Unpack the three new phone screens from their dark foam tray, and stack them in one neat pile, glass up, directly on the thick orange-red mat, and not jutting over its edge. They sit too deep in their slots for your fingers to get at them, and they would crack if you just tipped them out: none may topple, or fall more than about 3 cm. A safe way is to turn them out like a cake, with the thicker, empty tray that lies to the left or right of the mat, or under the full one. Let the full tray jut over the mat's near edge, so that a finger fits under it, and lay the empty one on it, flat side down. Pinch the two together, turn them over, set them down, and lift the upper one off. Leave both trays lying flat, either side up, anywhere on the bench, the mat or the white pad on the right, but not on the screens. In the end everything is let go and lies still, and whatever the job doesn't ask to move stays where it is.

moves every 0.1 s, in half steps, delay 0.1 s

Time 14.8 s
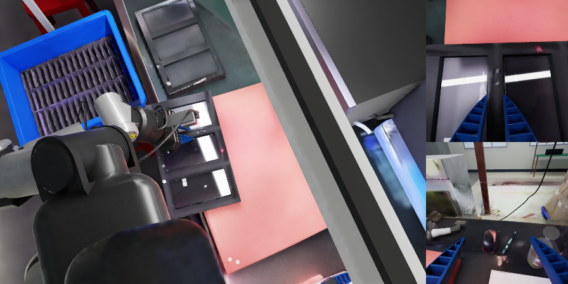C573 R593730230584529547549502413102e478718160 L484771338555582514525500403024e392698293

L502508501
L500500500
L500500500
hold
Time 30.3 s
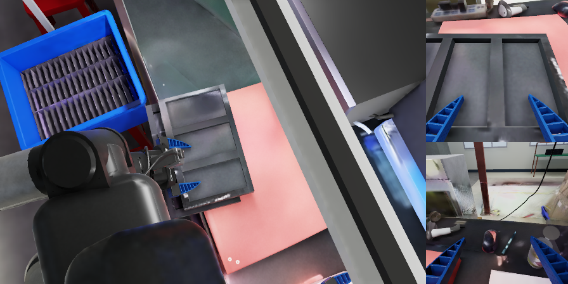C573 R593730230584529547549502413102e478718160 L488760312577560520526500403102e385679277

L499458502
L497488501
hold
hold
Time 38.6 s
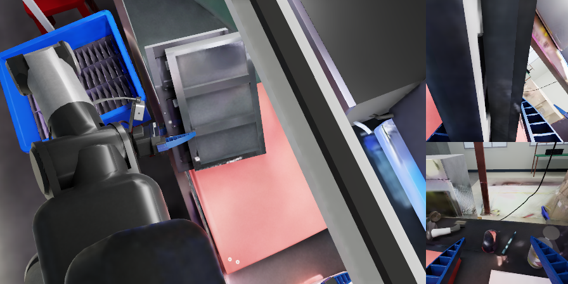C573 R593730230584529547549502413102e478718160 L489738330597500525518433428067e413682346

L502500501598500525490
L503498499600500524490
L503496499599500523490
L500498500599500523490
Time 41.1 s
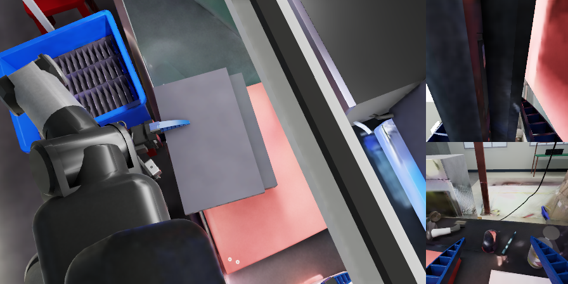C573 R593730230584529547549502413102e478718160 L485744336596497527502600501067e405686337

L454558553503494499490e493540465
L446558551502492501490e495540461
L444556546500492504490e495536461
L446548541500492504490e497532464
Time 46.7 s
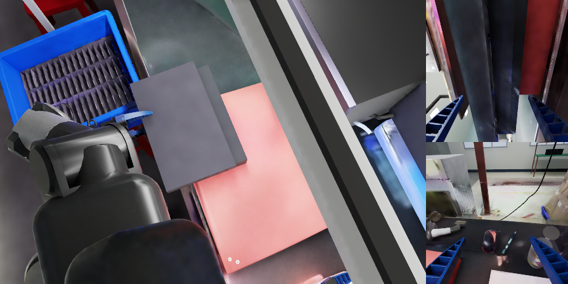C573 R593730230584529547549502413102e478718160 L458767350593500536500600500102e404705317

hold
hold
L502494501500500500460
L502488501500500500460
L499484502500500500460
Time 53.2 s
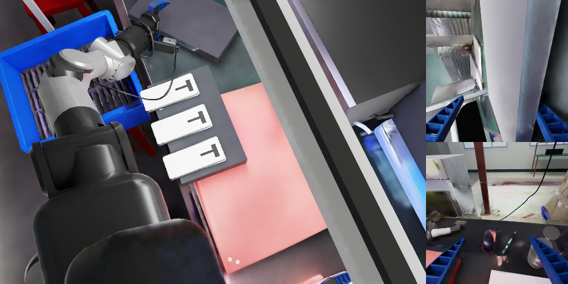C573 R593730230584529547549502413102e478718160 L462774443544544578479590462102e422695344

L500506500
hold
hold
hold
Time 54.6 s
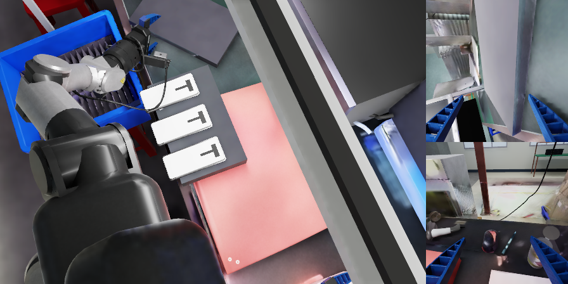C573 R593730230584529547549502413102e478718160 L455774431544544578479590462102e410690339

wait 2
L502460484500500500492
L505422467500500500492
L505406452500500500495
L505412441
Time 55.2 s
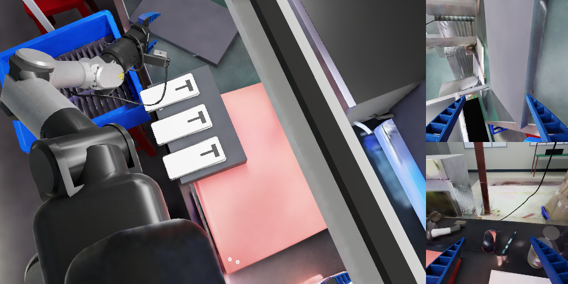C573 R593730230584529547549502413102e478718160 L456764427544543579479590462095e404682338

L501452461
L499488487
hold
hold
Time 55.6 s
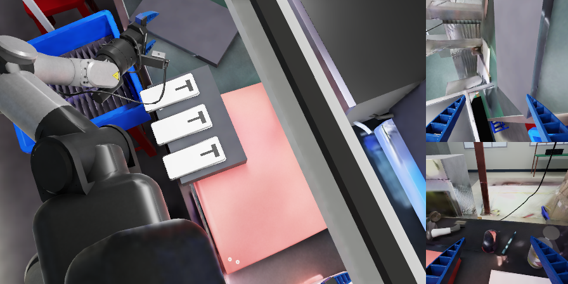C573 R593730230584529547549502413102e478718160 L457756421544544579479590462095e400671338

hold
L499504493493498497500e497496497
L493516471476494490500e488486488
L488522445458490481500e475476477
L492518421446486473500e466466467
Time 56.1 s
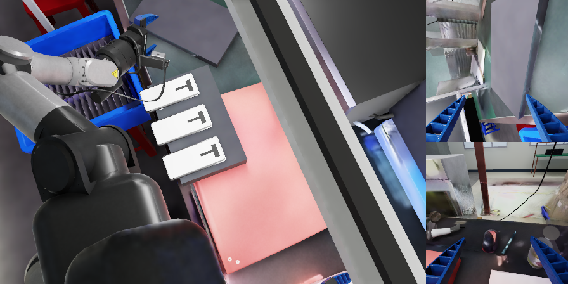C573 R593730230584529547549502413102e478718160 L456758416545551574485586450095e398669336

L500502405439486468500e465456459
L512484399439488468500e467450458
L516468405449492472500e473448461
L522462420460496477500e481456468
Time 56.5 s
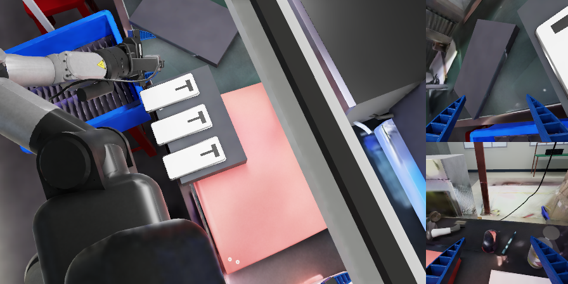C573 R593730230584529547549502413102e478718160 L458758396552567552507557418095e391661329

L512474451477500488500e489470480
L503488482491500496500e495488491
L497498497
hold
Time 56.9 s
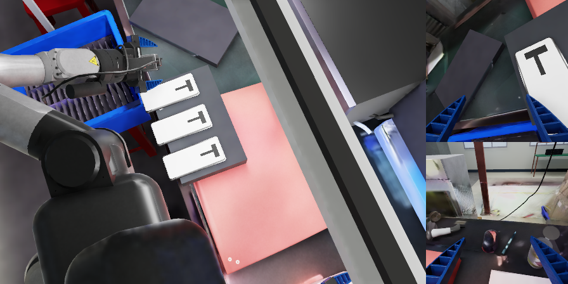C573 R593730230584529547549502413102e478718160 L461753388557570542512544411095e389656325

hold
hold
L498506490493496495500e494510489
L496520468479486483500e480538464
L502536438462478467500e471572434
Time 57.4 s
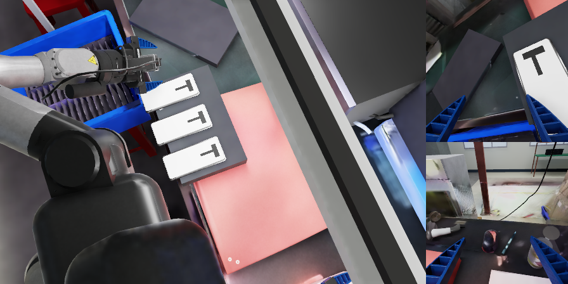C573 R593730230584529547549502413102e478718160 L460754386559570541516539409095e388658323

L520542415452476454500e475594418
L538532414454480453500e488594424
L536518439470488468500e498566447
L518508477488494486500e502530479
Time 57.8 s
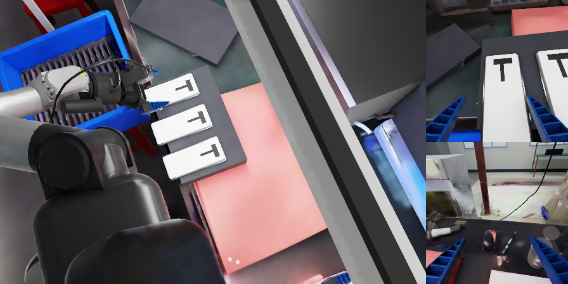C573 R593730230584529547549502413102e478718160 L465761370573562529535503406095e384673310

L505502498
hold
hold
hold
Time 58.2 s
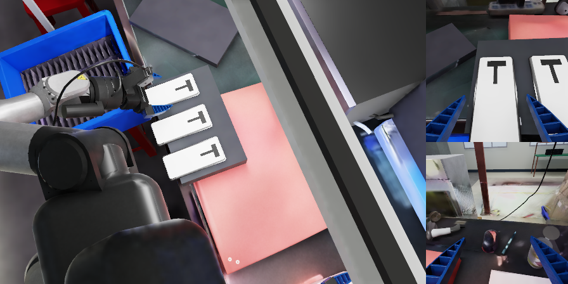C573 R593730230584529547549502413102e478718160 L466762368575560529536499407095e384676308

L502504501
L502506501
L504508502
L504508502
L504506502
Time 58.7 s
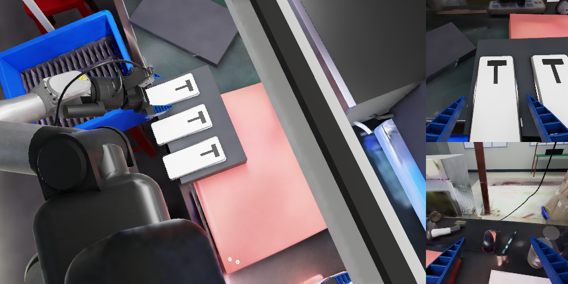C573 R593730230584529547549502413102e478718160 L466763368574560529537499407095e385677308

L501504503
L503504503500502500500
L504506502
L504506502
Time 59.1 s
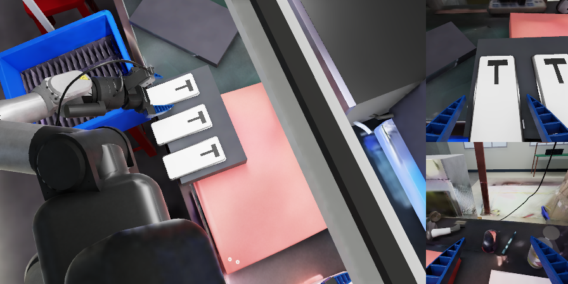C573 R593730230584529547549502413102e478718160 L467764369575560528536499407095e385678309

L504508502
L506506502
L504506500
L500508500
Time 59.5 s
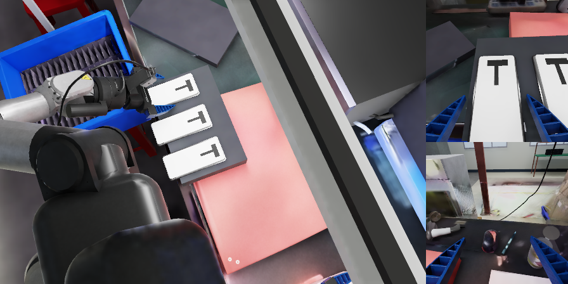C573 R593730230584529547549502413102e478718160 L468765369575560528536499407095e386679309

L500510500
L501506498
L501504498
L500500500
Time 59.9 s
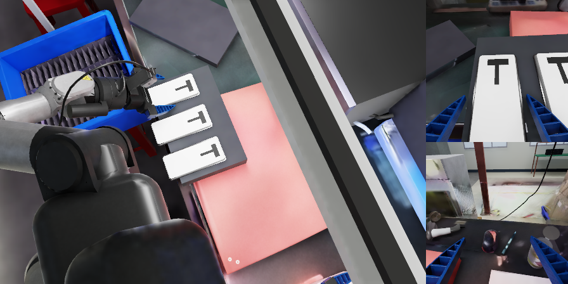C573 R593730230584529547549502413102e478718160 L468766370575560528536499407095e386680309

hold
L498498499
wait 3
L498498499500500500466
L498496499500500500466
L500496500500500500479
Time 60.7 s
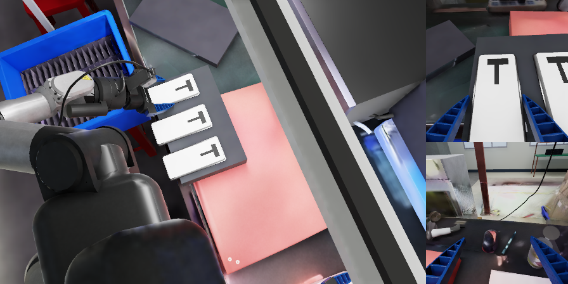C573 R593730230584529547549502413102e478718160 L467766369575560528536499407081e386680309

L500498500500500500483
L502470501500500500483
L502442501500500500483
L499458502
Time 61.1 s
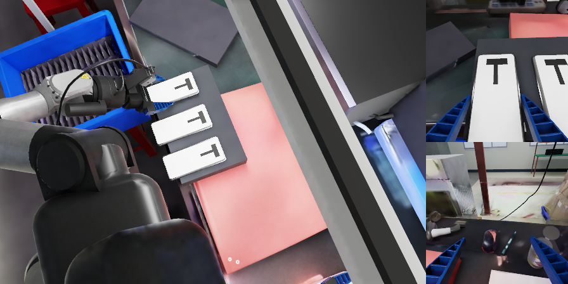C573 R593730230584529547549502413102e478718160 L467762369575560528536498407079e385677310

L497488501
hold
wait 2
L507500488e498502495
L521504459503502497490e495500485
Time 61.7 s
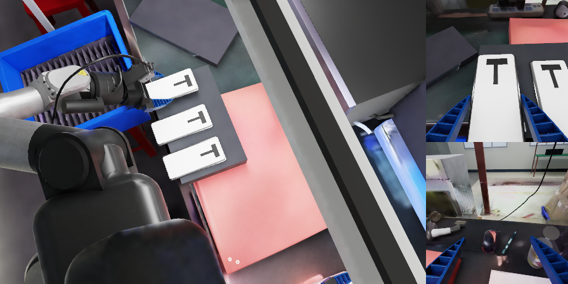C573 R593730230584529547549502413102e478718160 L467758369575560528536499407079e384673309

L535506421e493496475
L539510395e491492468
L537506390e491492468
L528504401496500500490e494492472
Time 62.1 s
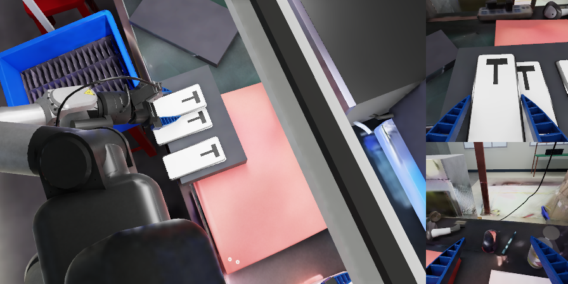C573 R593730230584529547549502413102e478718160 L474759354575559529535501406079e383672305

L517502433493498501490e496492483
L505500472e498494495
L500500494
hold
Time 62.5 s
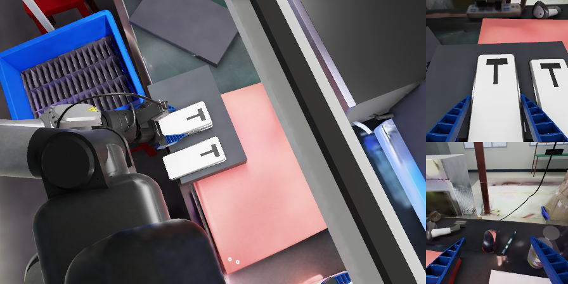C573 R593730230584529547549502413102e478718160 L477760343575560528536498407079e382672302

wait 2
L501504498
L501506498
L500508500
L500508500
L503506499
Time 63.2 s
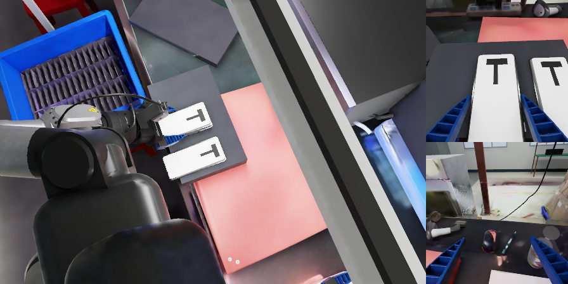C573 R593730230584529547549502413102e478718160 L477761343575560528536499407079e382672301

L503506499
L502508501
L500510500
L503506499
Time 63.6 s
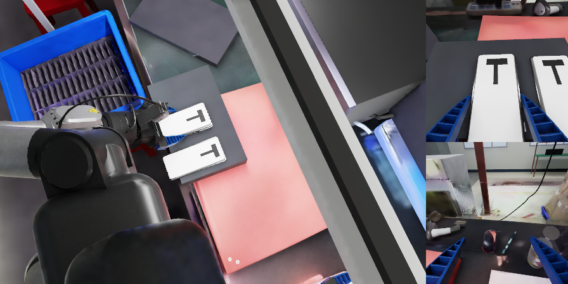C573 R593730230584529547549502413102e478718160 L477762343575560528536499407079e383673301

L503504499
L503506499
L500508500
L500500500
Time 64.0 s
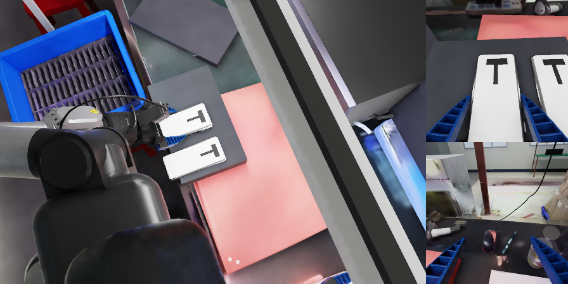C573 R593730230584529547549502413102e478718160 L477763343575560528536499407079e383674301

L500500500
L498500499
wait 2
L500500500500500500516
L500500500500500500516
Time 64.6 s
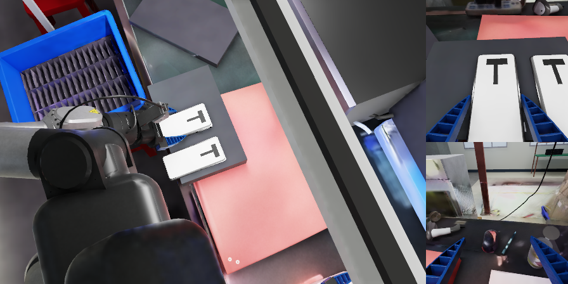C573 R593730230584529547549502413102e478718160 L477763343575560527535499406080e383674301

L500500500500500500512
hold
hold
hold
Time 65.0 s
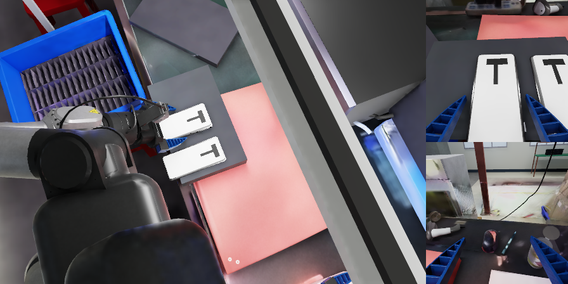C573 R593730230584529547549502413102e478718160 L477763343575560527535499406093e383674301

hold
L504464486
L510428472
L508448480
L500484494
hold
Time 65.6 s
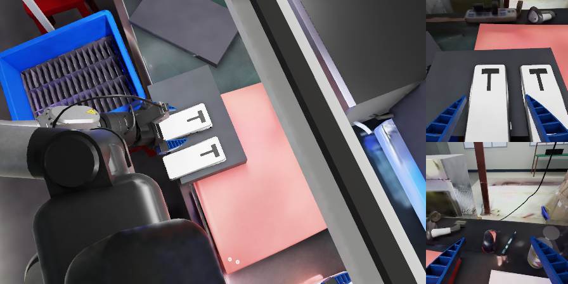C573 R593730230584529547549502413102e478718160 L478754339575560527535498406093e381667300

hold
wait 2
L504506486e500506494
L510518454e501520472
L525526417499498502500e501536451
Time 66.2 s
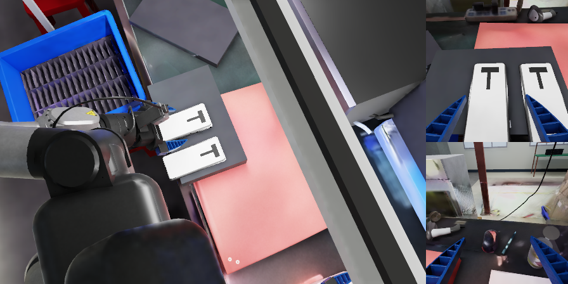C573 R593730230584529547549502413102e478718160 L478755338575561528535499406093e381668298

L539522399e506544440
L549510403497500497500e508540443
L538502434e508528460
L519498471e504512484
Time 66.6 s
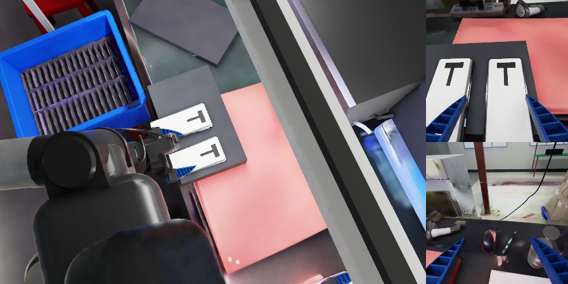C573 R593730230584529547549502413102e478718160 L485759320574561528536500407093e382675288

L505498493
hold
hold
hold
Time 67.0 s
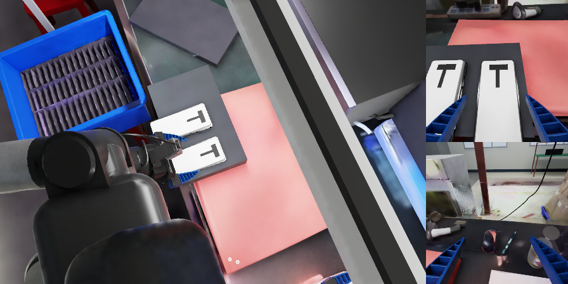C573 R593730230584529547549502413102e478718160 L486759318574561528536499407093e383676287

L503502499
L503506499
L503508499
L500510500
L502508501
L500508500
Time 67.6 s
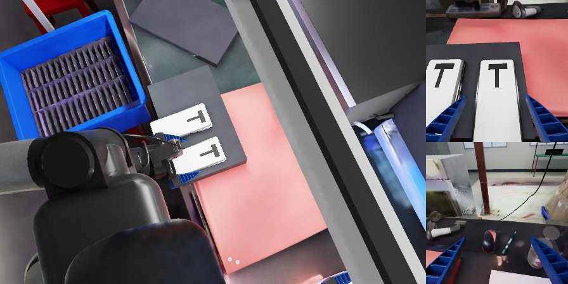C573 R593730230584529547549502413102e478718160 L487760318574561528536499407093e383677287

L500508500
L501508498
L503508499
L503508499
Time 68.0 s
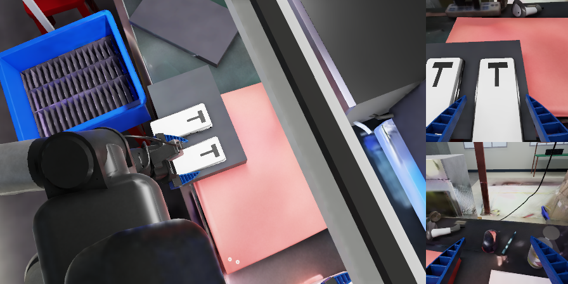C573 R593730230584529547549502413102e478718160 L487761318574561528536499407093e383678286

L502508501
L500508500
L500508500
L502510501
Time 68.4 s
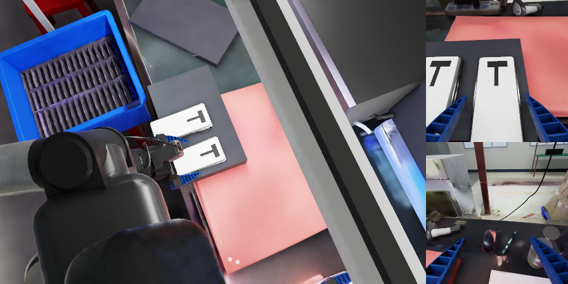C573 R593730230584529547549502413102e478718160 L487763318574561528536499407093e384680286

L503508499
L501508498
L500508500
L500508500
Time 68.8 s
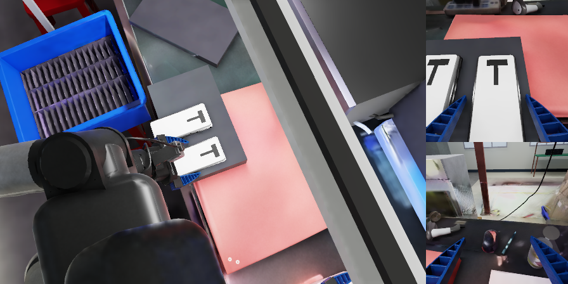C573 R593730230584529547549502413102e478718160 L487764318574561528536499407093e384681286

L500508500
L500510500
L500510500
L500500500
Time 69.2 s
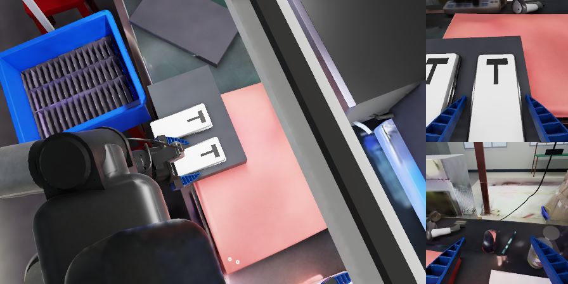C573 R593730230584529547549502413102e478718160 L487765318575560528536499407093e385682285

L500500500
L498500499
hold
hold
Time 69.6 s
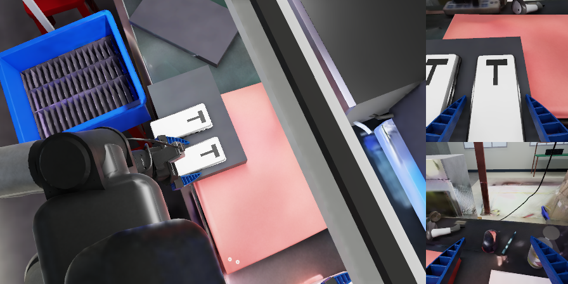C573 R593730230584529547549502413102e478718160 L487765318575560528536499407093e385682285

L498500499500500500468
L498500499500500500468
L497500501500500500480
L497500501500500500483
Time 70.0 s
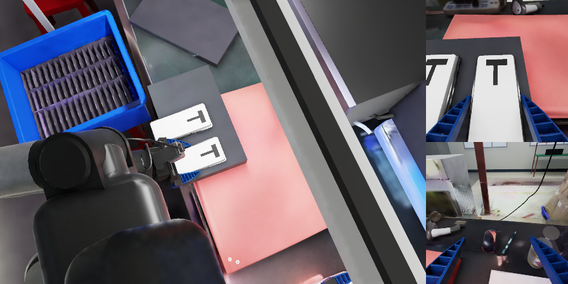C573 R593730230584529547549502413102e478718160 L487765317575560528535499406079e384681286

L495476507500500500483
L493452512500500500483
L495440524
L490444530
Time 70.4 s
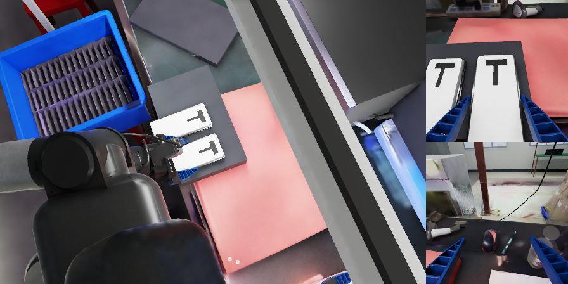C573 R593730230584529547549502413102e478718160 L486759319575560528536499407079e383677288

L493466521
L500488506
L504496500
L504496500
